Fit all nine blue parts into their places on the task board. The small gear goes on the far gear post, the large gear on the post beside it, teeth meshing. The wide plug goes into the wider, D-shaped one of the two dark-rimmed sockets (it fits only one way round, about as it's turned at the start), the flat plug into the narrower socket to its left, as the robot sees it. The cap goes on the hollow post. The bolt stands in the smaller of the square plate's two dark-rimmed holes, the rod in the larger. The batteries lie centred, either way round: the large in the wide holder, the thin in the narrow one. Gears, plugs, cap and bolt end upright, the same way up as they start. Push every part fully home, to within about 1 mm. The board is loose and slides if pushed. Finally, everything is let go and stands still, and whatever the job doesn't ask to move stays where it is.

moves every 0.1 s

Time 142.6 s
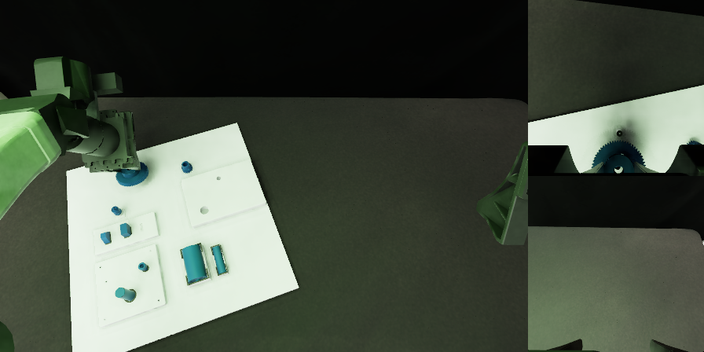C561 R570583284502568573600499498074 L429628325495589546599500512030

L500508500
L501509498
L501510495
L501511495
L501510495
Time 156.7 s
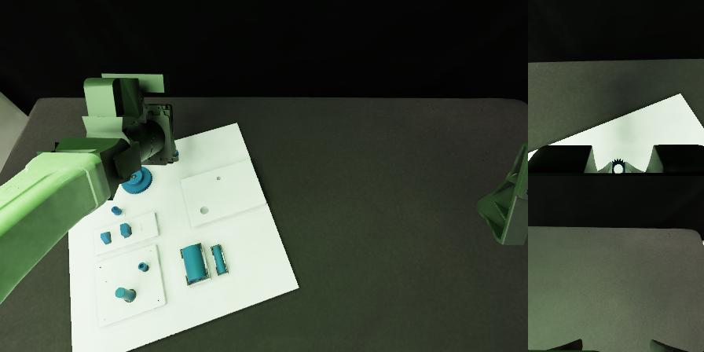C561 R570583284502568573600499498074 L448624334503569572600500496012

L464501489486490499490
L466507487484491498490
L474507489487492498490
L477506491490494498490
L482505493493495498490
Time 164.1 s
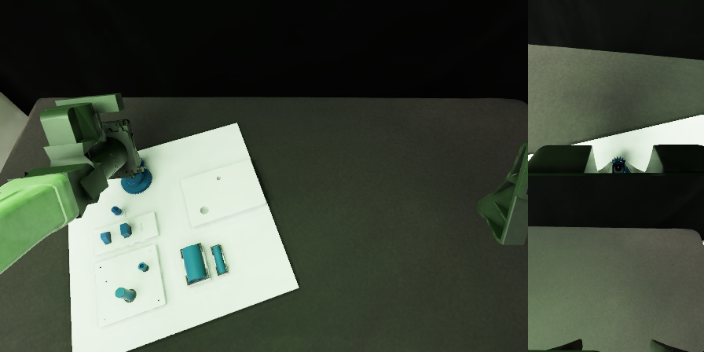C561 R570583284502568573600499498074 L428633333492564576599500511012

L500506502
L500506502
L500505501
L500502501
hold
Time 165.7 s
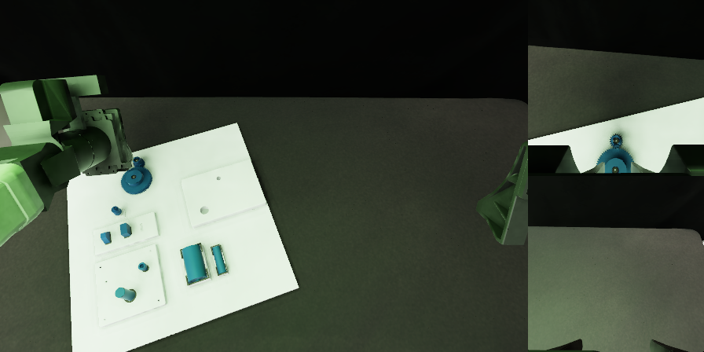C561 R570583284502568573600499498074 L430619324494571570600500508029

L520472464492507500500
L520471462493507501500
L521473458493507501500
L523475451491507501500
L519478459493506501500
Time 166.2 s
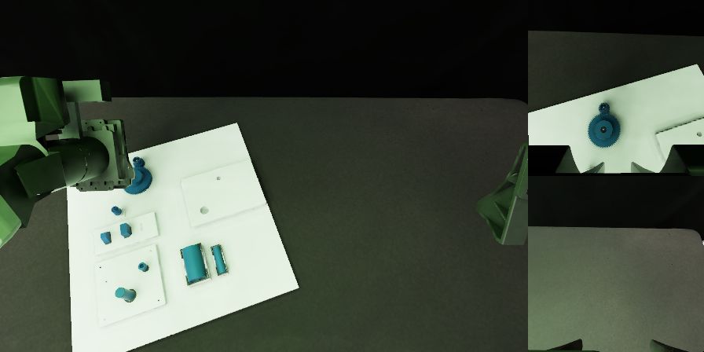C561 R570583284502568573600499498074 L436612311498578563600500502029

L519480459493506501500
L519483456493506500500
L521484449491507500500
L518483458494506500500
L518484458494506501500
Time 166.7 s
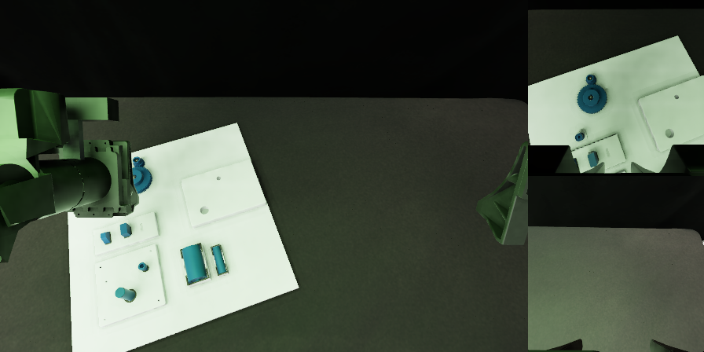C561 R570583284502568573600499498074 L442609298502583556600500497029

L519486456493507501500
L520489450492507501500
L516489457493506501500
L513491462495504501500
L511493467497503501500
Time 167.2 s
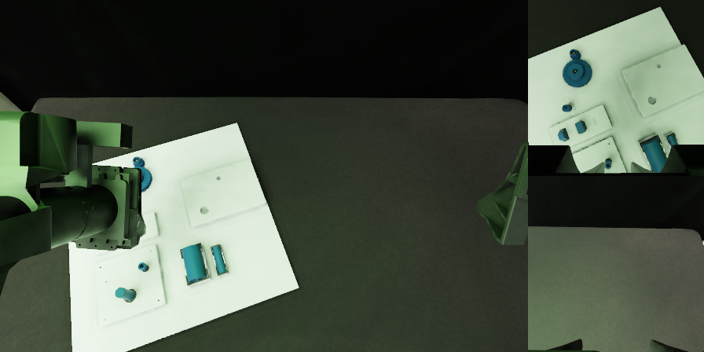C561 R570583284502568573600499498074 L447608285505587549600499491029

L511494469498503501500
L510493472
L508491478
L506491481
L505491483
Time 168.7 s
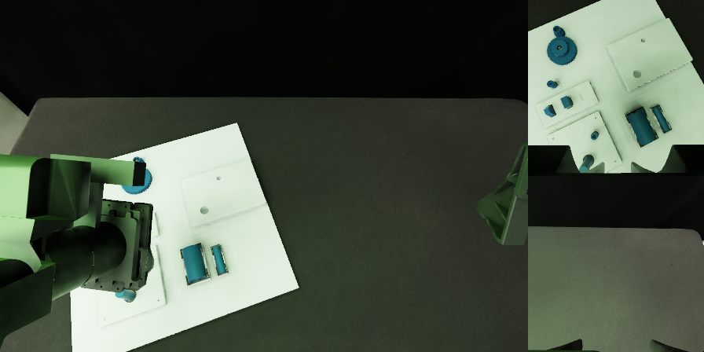C561 R570583284502568573600499498074 L452607274507588546599499487029

L500495496
L500499498
hold
hold
hold
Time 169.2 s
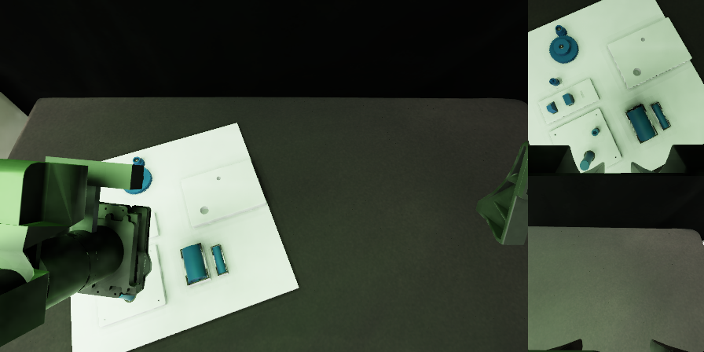C561 R570583284502568573600499498074 L452607272506589546599500488029

hold
hold
hold
hold
hold
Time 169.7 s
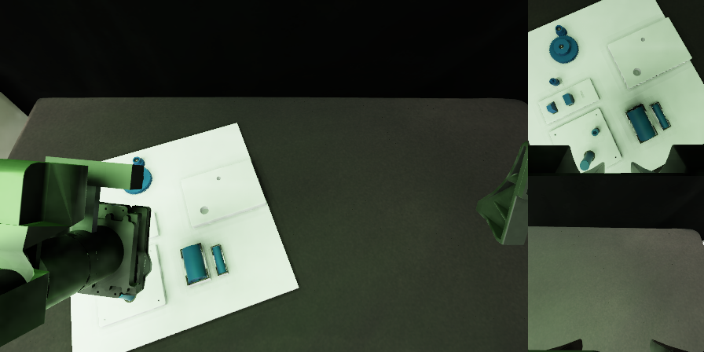C561 R570583284502568573600499498074 L452607272506589546599500488029

hold
hold
hold
hold
hold
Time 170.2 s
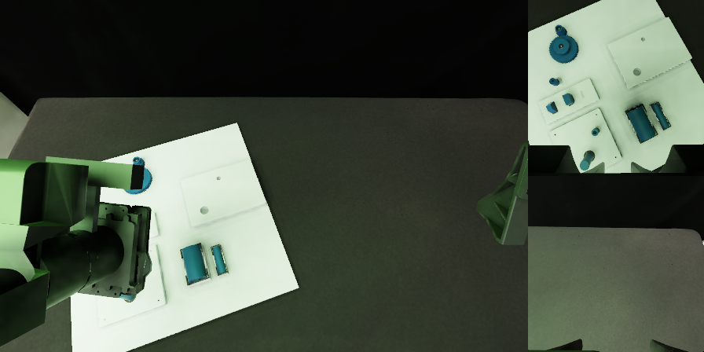C561 R570583284502568573600499498074 L452607272506589546599500488029

done
